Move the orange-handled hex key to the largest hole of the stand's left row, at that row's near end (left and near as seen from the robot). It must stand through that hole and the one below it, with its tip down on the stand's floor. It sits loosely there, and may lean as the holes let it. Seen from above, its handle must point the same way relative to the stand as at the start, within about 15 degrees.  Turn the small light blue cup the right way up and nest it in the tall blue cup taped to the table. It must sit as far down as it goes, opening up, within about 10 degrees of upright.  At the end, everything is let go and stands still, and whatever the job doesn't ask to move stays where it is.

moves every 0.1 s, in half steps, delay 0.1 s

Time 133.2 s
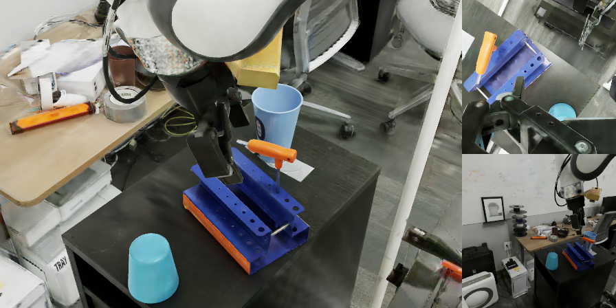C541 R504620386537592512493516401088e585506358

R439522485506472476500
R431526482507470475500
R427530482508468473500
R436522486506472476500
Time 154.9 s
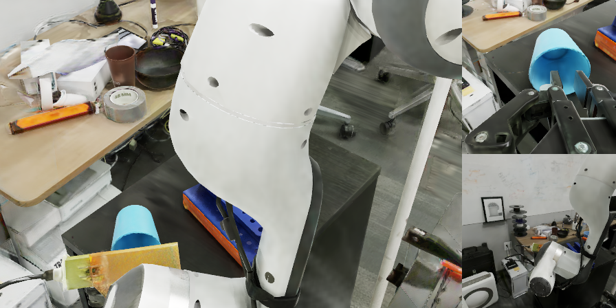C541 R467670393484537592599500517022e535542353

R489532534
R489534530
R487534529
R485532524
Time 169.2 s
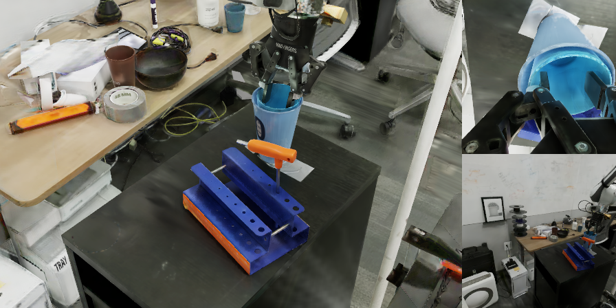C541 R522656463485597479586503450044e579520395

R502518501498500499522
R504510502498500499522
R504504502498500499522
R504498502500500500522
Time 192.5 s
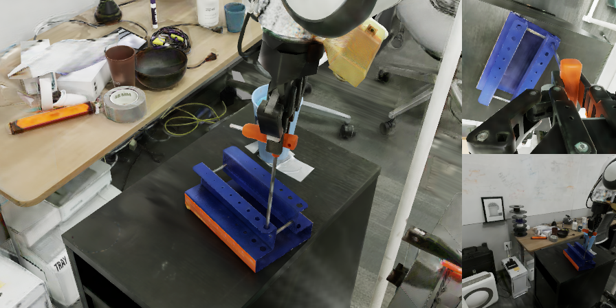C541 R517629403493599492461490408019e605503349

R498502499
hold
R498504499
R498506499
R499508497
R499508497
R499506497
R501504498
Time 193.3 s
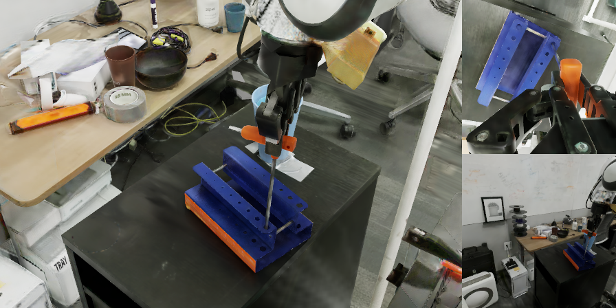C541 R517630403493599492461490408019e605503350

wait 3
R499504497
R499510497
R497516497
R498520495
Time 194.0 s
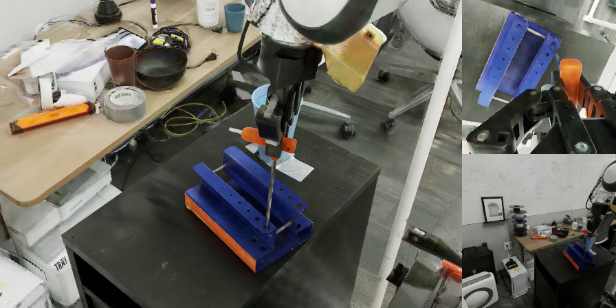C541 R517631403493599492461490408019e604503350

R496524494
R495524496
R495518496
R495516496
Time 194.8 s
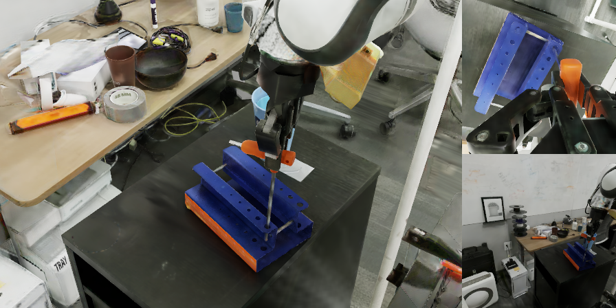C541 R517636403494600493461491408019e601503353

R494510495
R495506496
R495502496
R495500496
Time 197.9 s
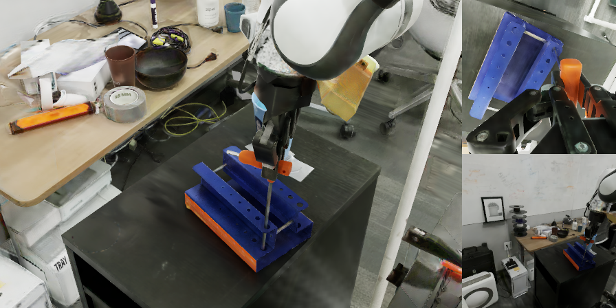C541 R516640403493599492461490408019e598503355

R500510500
R500508500
R501504498
hold
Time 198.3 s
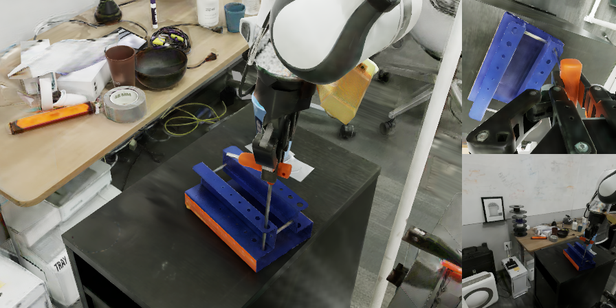C541 R516641403493599492461490408019e597503356

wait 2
R500504500
R500510500
R498516499
R499520497
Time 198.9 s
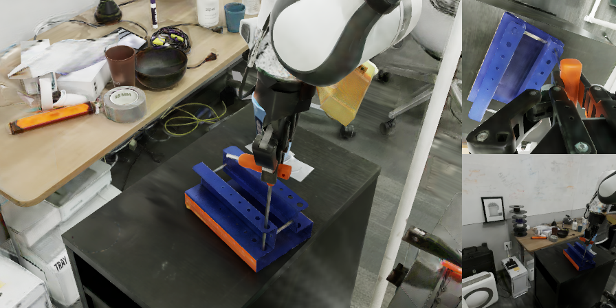C541 R516642403493599492461490408019e597503356

R499518497
R498518499
R498518499
R498514499
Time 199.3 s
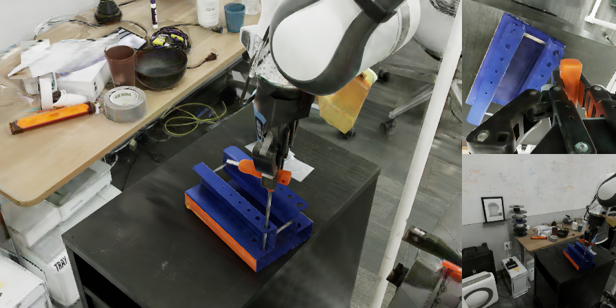C541 R516645402493599492461490408019e595504358

R496514498
R496512498
R496512498
R498512499
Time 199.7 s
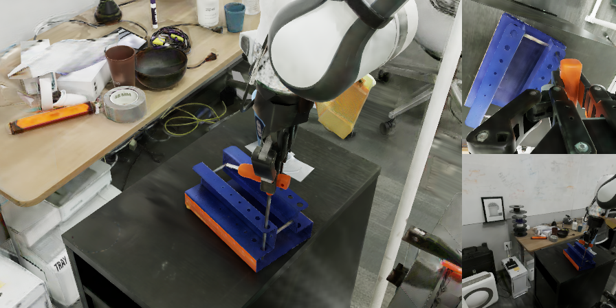C541 R516646402493599492461490408019e594504359

R498508499
R498506499
hold
hold
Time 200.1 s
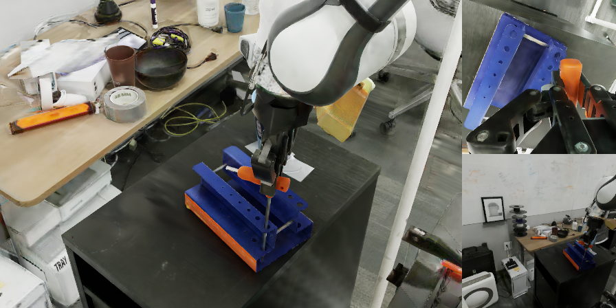C541 R516647402493599492461490409019e593504360

R498500499500500500537
R498500499500500500537
R498500499500500500537
R499500497500500500528
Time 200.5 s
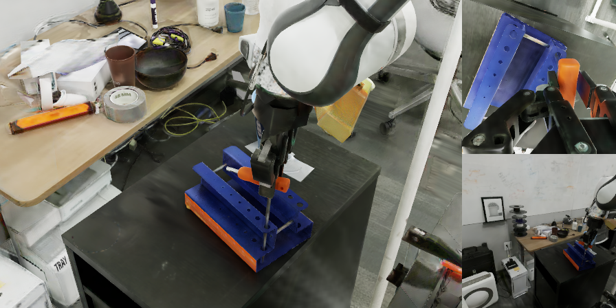C541 R516647402493599492461490409036e593504360

R499500497500500500519
R499500497500500500511
hold
hold
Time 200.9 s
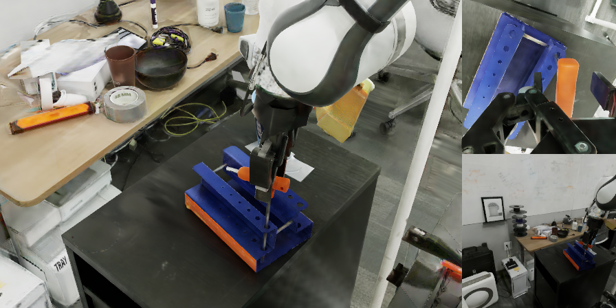C541 R516647402493599492461490408056e593504359

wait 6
R501492503
R503486503
R503462503
R505440504
R505414504
R507394503
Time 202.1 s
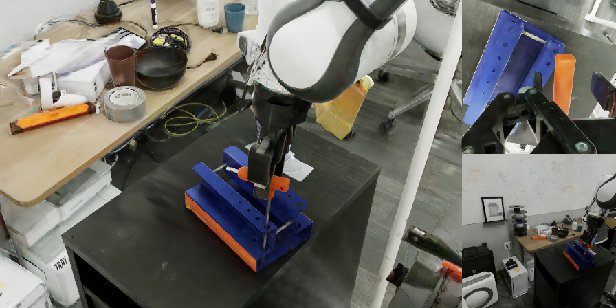C541 R515643402492599492462490408056e596504357

R512400503
R514414504
R516442503
R518466504498502495500
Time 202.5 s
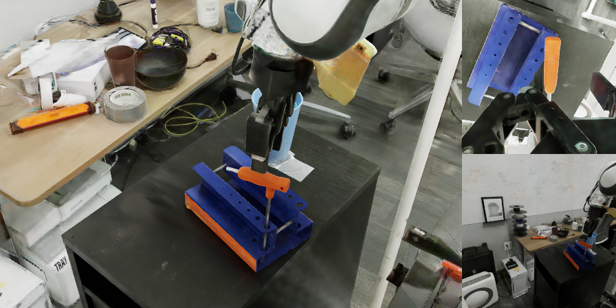C541 R514632402491599493462490408056e602503352

R518482504499502493500
R517488506499502493500
R515488507499502493500
R515488507498502495500
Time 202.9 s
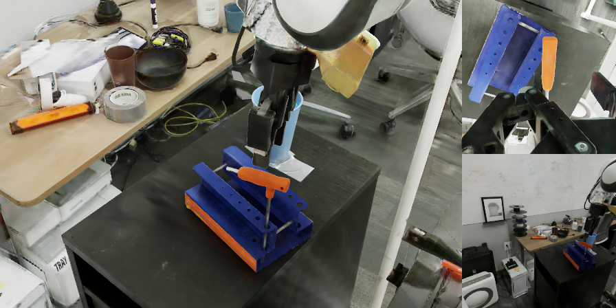C541 R515631401492599492462489408056e604503350

R512488508
R509490509
R505494504
hold
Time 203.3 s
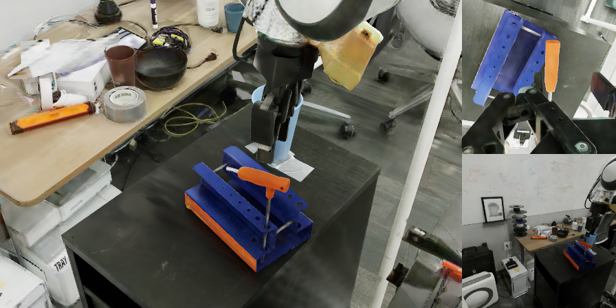C541 R516629403493599491461489408056e604503350

hold
hold
hold
hold
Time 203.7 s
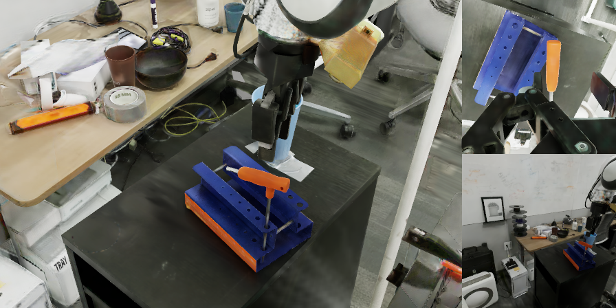C541 R516629403493599492461490408056e605503350

hold
hold
hold
hold
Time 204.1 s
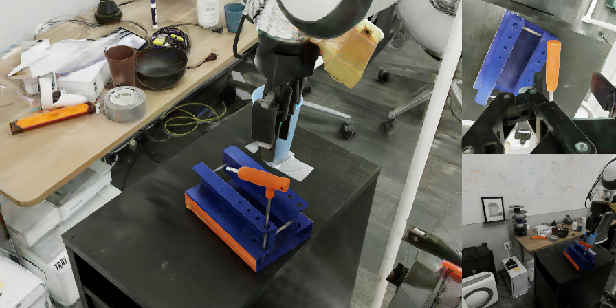C541 R516629403493599492461490408056e605503350

hold
hold
hold
hold
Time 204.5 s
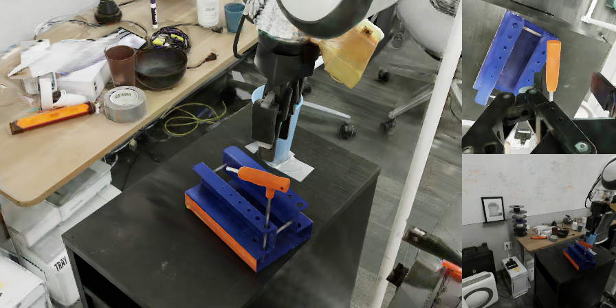C541 R516629403493599492461490408056e605503350

hold
hold
hold
hold
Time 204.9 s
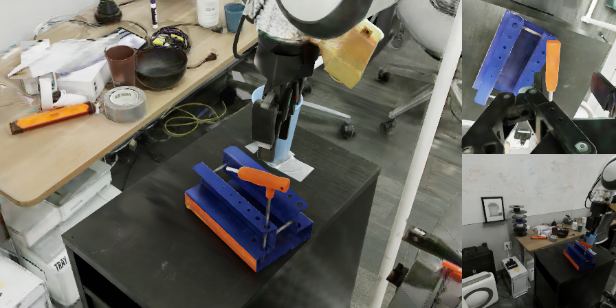C541 R516629403493599492461490408056e605503350

done
